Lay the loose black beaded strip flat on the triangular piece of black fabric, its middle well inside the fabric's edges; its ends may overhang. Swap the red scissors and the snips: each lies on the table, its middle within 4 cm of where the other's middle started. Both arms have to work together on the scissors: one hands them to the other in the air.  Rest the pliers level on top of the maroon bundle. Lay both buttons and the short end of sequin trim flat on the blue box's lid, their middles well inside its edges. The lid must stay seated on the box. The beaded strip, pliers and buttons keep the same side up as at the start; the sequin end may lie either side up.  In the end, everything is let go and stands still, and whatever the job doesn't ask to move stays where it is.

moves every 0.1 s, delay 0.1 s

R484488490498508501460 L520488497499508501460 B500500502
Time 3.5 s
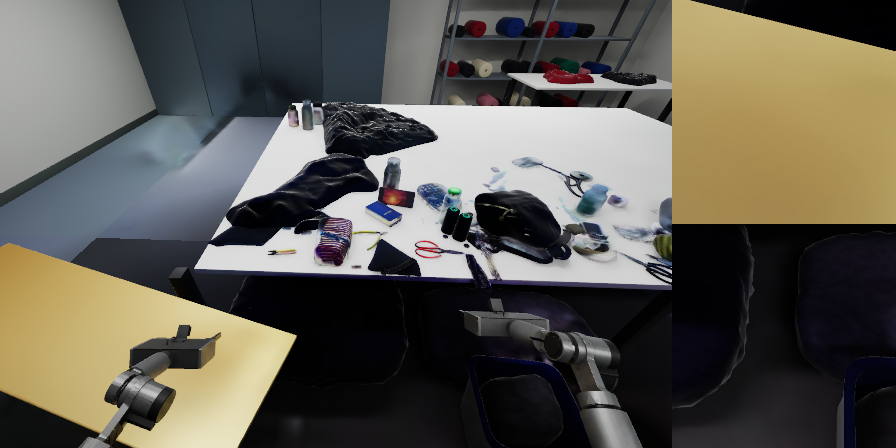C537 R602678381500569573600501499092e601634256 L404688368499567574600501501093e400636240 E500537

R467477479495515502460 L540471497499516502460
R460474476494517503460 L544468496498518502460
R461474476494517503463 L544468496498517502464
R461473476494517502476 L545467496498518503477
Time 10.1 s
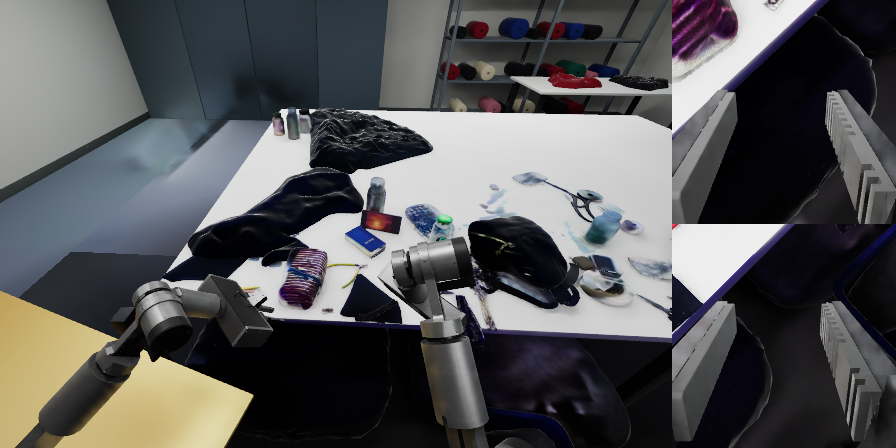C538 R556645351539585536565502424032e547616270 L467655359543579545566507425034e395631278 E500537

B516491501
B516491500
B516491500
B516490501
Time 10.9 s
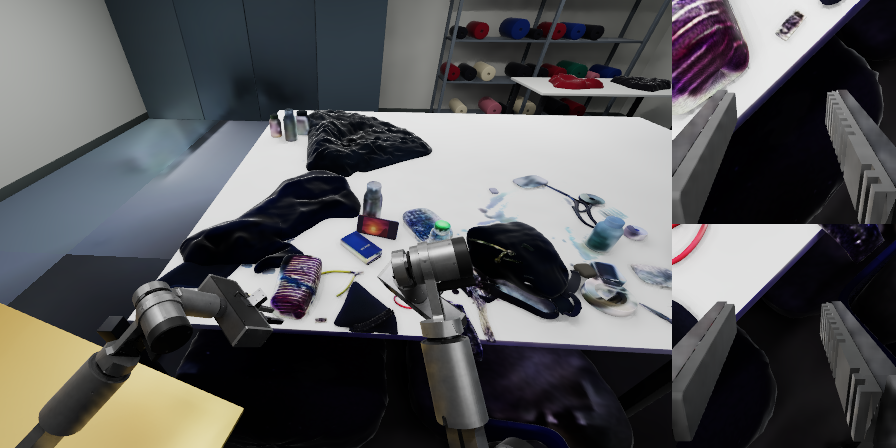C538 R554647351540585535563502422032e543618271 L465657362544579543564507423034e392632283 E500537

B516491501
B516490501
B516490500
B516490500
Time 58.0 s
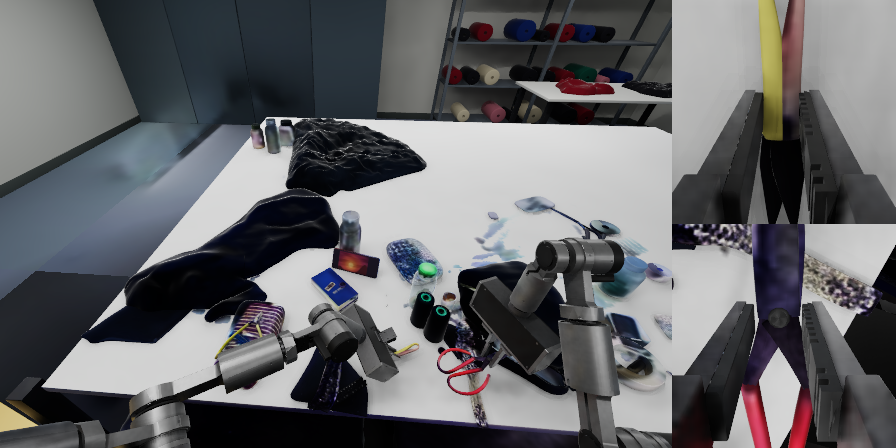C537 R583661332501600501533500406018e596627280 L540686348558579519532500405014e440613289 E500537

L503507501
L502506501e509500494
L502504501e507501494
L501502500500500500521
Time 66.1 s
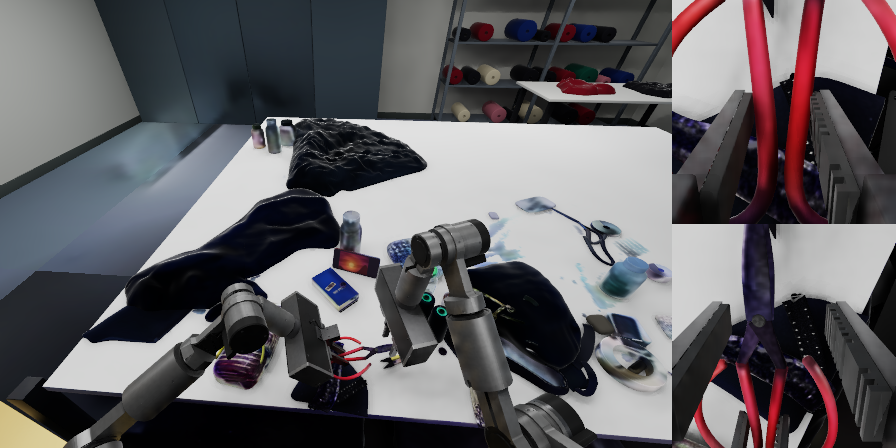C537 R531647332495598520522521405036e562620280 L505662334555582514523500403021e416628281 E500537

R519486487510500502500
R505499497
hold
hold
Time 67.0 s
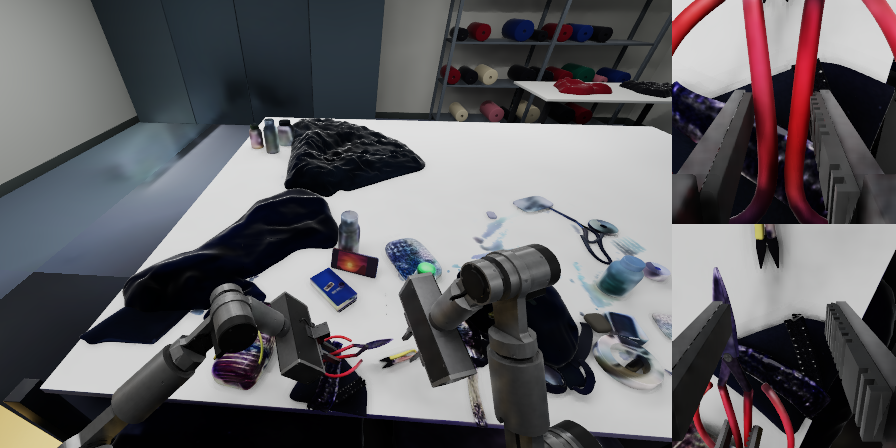C537 R536644329494596528522529407036e567625276 L489664338555582518541492409021e403630275 E500537

L401508515491474498490e440507474
L390501512494472499490e434501469
L388491507497472501490e433494468
L394481501499475503490e437486469
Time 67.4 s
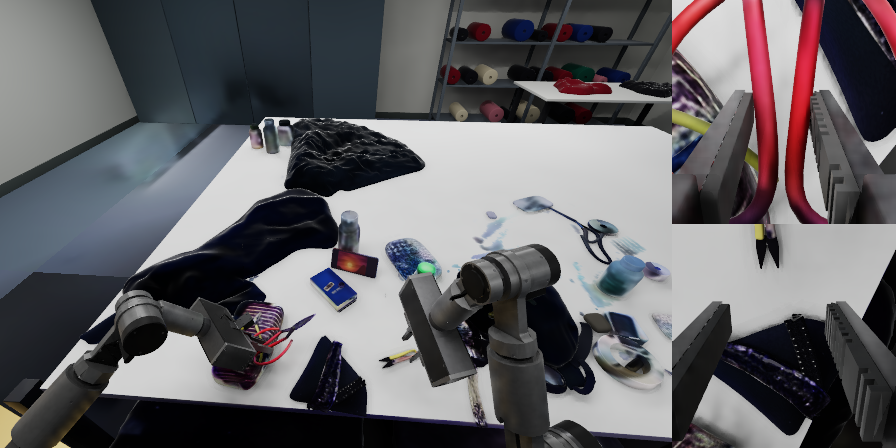C537 R536644329494596528522529407036e567625276 L441663343544584532575485435021e378629264 E500537

L407474496501479503490e444481472
L426472494503484503490e454480476
L448476493503489504490e466482483
L472485495502494503490e481488491
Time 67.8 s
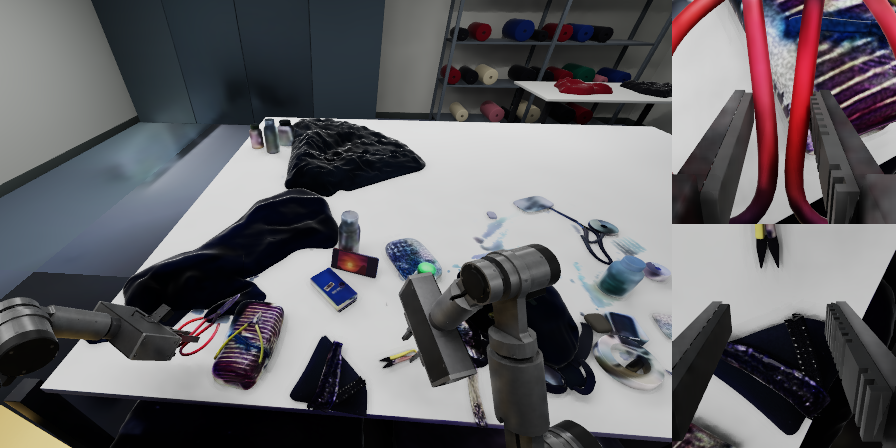C537 R536644329494596528522529407036e566625276 L413652341532584544588491453021e361624255 E500537

L491495498e493495498
L498499499
hold
hold
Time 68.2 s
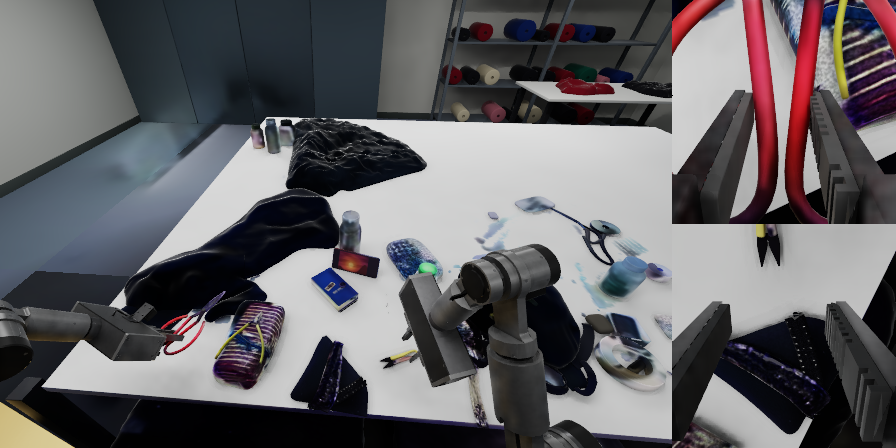C537 R536644329494596528522529407036e567625276 L412651340531584545588492454021e358622253 E500537

hold
L499504502e500500498
L494516505500498499490e499502489
L486532507501496499490e499504478
L477545506502495500490e499505468
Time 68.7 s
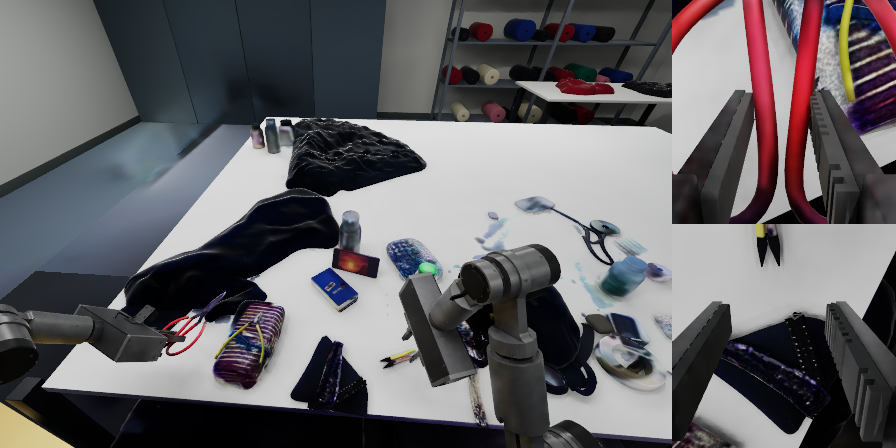C537 R536644329494596528522529407036e567625276 L408660343531582547590491457021e358623246 E500537

L469553502502494502490e499504464
L465555496502495504490e499501464
L465551491502497505490e499499467
L470541489502498504490e499498473
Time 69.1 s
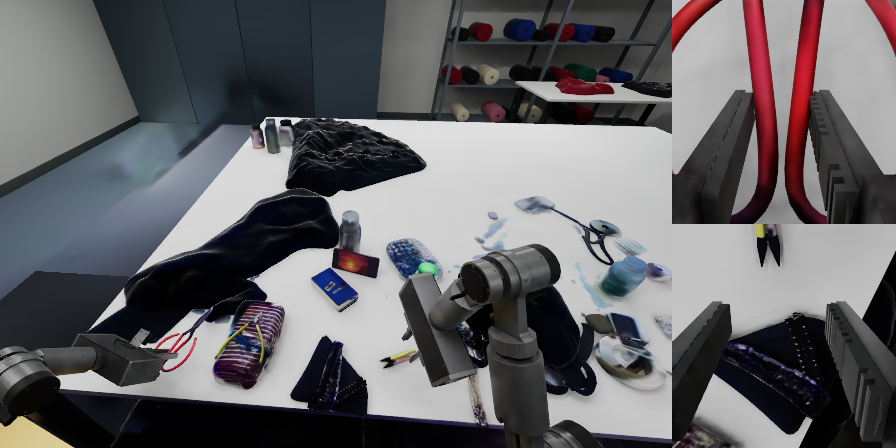C537 R536644329494596528522529407036e567625276 L393682341523582552593498462021e357624234 E500537

L481525491501498503490e499498483
L493509495e500499494
hold
hold
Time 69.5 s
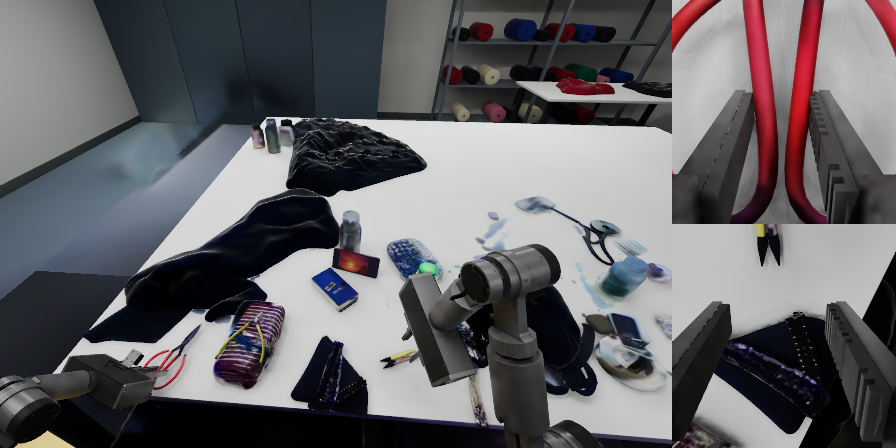C537 R536644329494596528522529407036e567625276 L390688339521583552593500464021e357623229 E500537

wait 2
R502503504501497498500e504501501
R509514516503491493500e514504502
R519529529505485487500e527508503
R529541537506480481500e538510502
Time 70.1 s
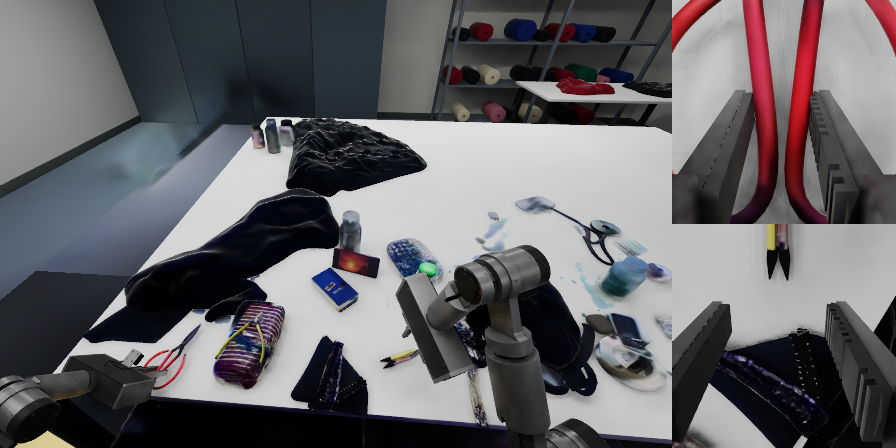C537 R542652338502594534543530414036e576627276 L390688339520583552593500464021e357623229 E500537

R538551538505476478500e546510501
R546558535503474477500e550509499
R552560529501476478500e549506496
R551555521499480481500e543503495
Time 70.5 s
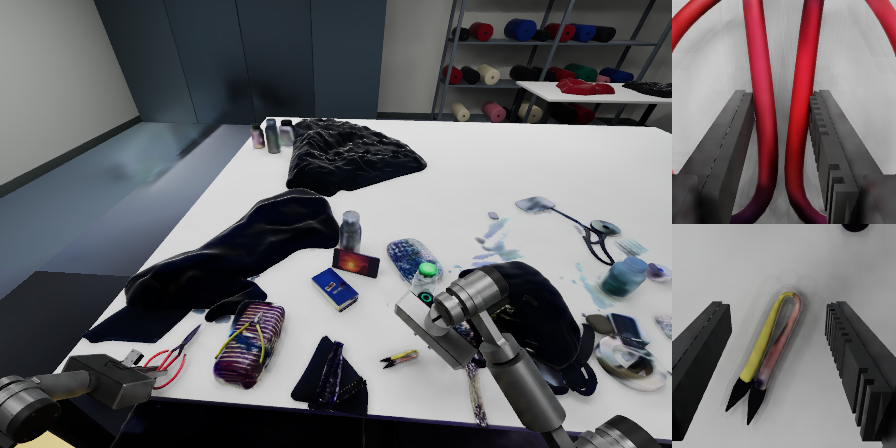C537 R558674350517590541575515436036e591630276 L390688339520583552593500464021e357623229 E500537

R545543512497485485500e534501496
R529526506498491492500e520500497
R511509502500497497500e508500498
R502501500
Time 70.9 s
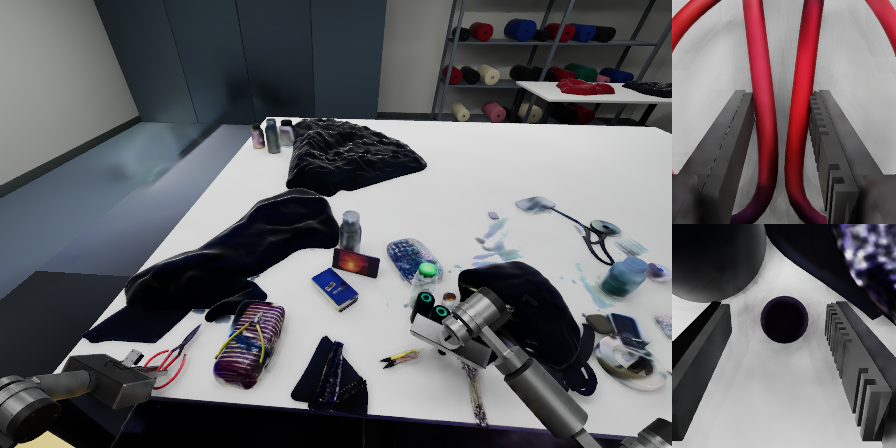C537 R572687354525588541585501448036e602630275 L390687339520583552593500464021e357623229 E500537

hold
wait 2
R501502500
R501503501
R501504501
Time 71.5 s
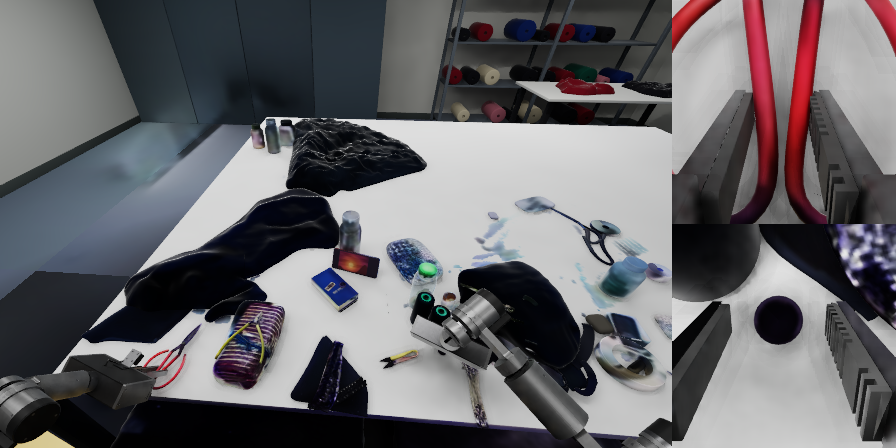C537 R572688354525588541585501448036e603630275 L390687339520583552593500464021e357623229 E500537

R500503501
R500503501
R501504502
R501504502
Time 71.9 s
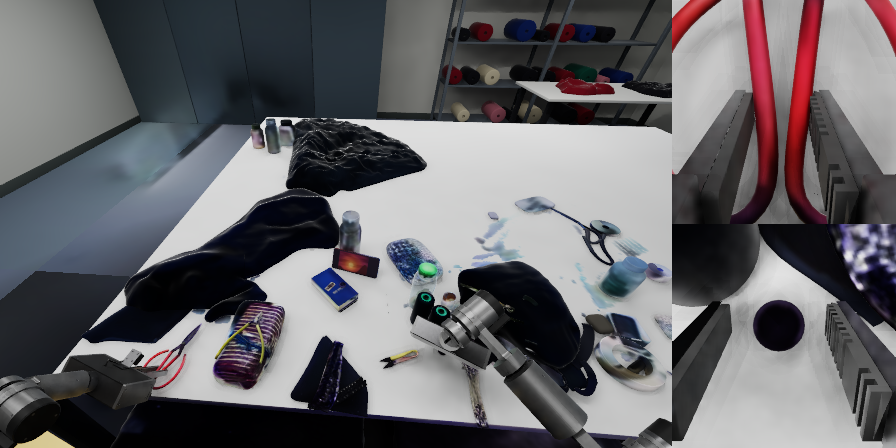C537 R573689355525588542585501448036e603631275 L390687339520583552593500464021e357623229 E500537

R500503501499500501500
R501503501
R501503501
R500503501
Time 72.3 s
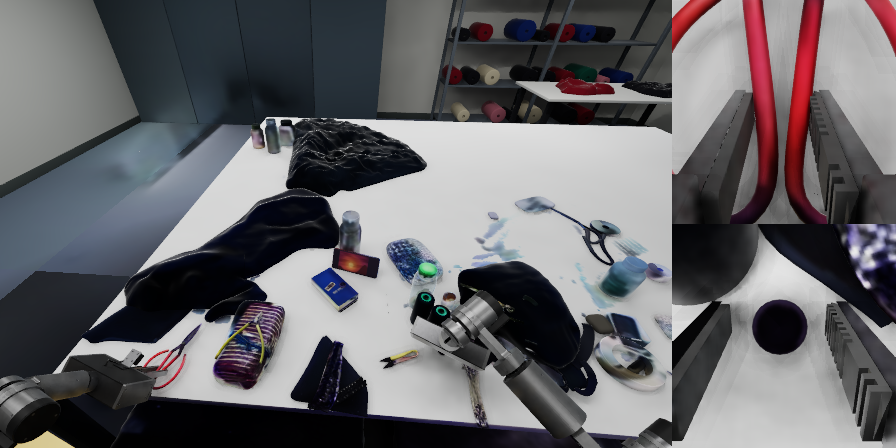C537 R573691355524588541585501448036e603631275 L390687339520583552593500464021e357623229 E500537

R500503501
R500502500
R500502500
R500503500
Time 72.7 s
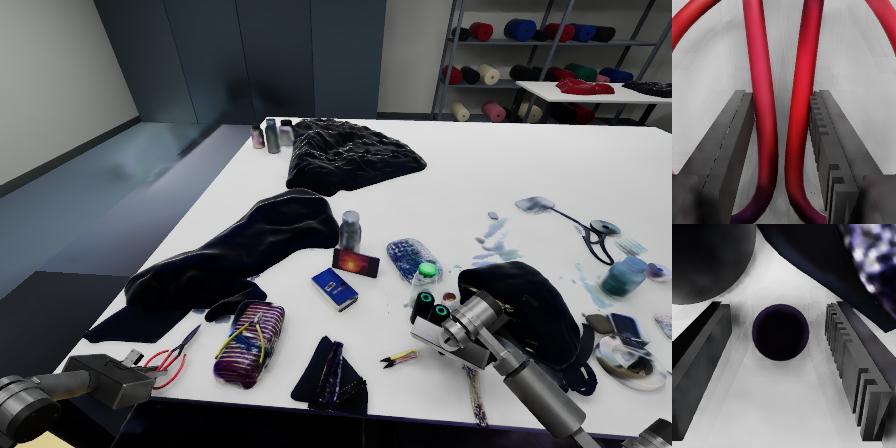C537 R573692355524588541585501448036e603631274 L390687339520583552593500464021e357623229 E500537

R500503500
R500502500
R500500500
R500500500
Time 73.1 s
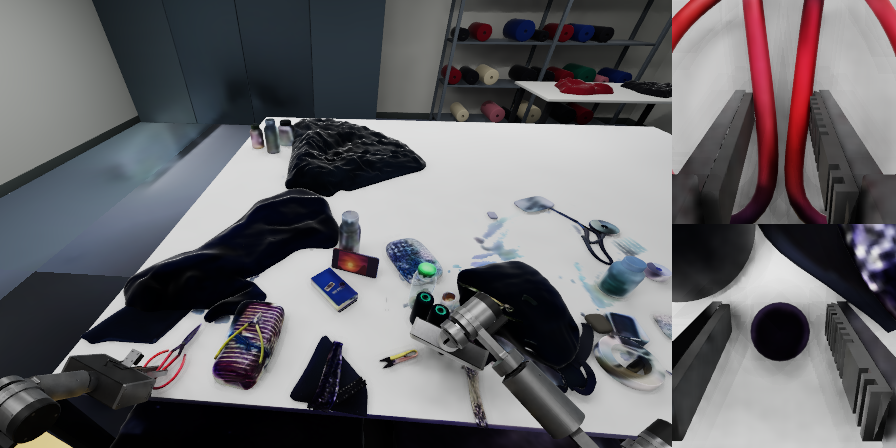C537 R572692355524588541585501448036e602631274 L390687339521583552593500464021e357623229 E500537

R500500499
R500498499
hold
R500501499
hold
R500500499500500499476
R500500499500500500476
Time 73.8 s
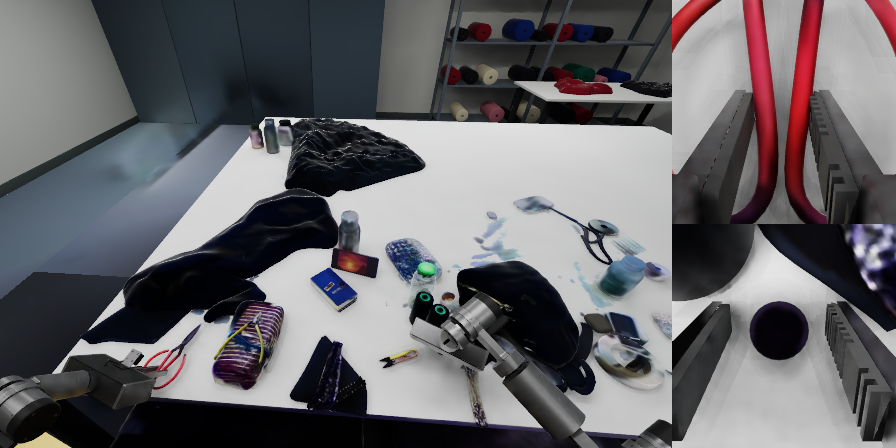C537 R573692355525588541585500448027e602631274 L390687339520583552593500464021e357623229 E500537

R500500500500500500486
R500500500500500500492
R500500500500500500492
R500500500500500500492
R499492500
R499484500
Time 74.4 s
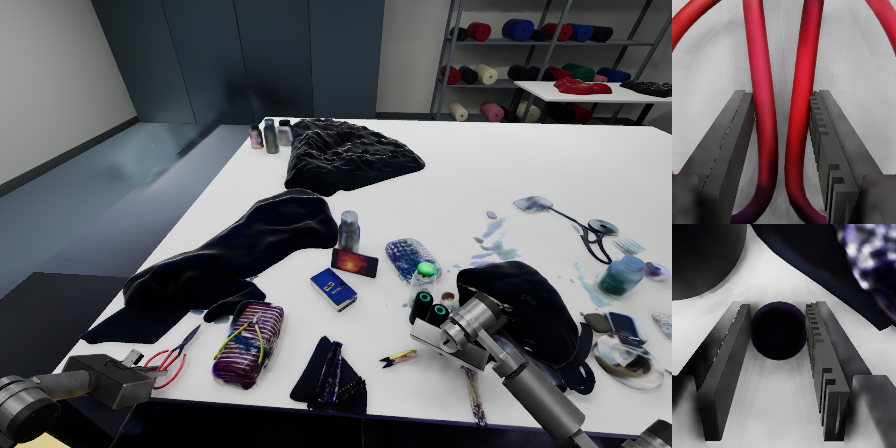C537 R572692354524588541585500448021e602631274 L390687339520583552593500464021e357623229 E500537

R500482500
R500483500
R500491500
R500498501
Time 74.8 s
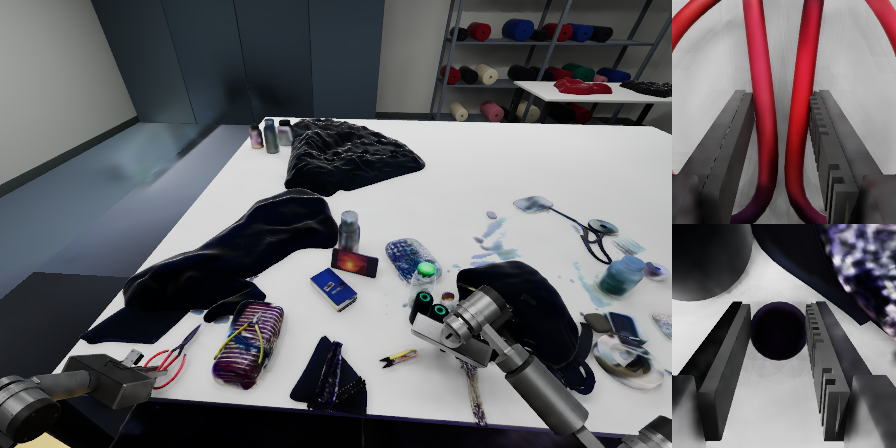C537 R572686354524588541585501448021e603630276 L390687339520583552593500464021e357623229 E500537

hold
hold
R484498501501494501490e496501499
R454495501502483502490e488502499
R449494500502482502490e486502500
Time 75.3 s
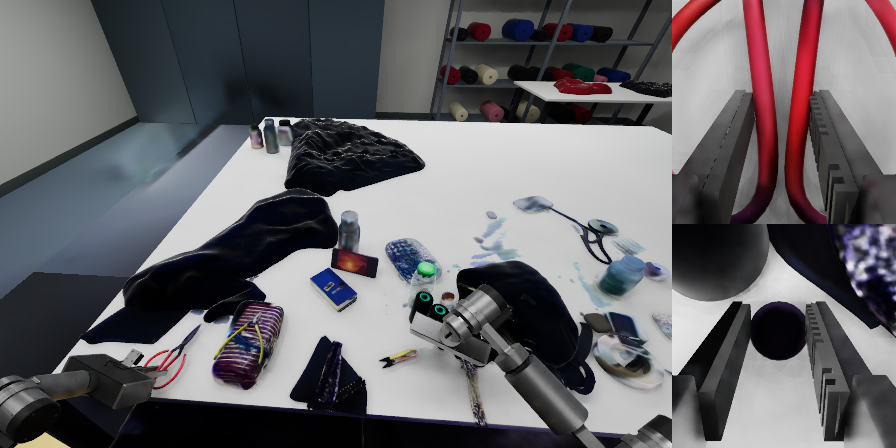C537 R564685355519588545591502458021e601630276 L390687339520583552593500464021e357623229 E500537

R474497500501492501490e493501500
R495499500
hold
hold
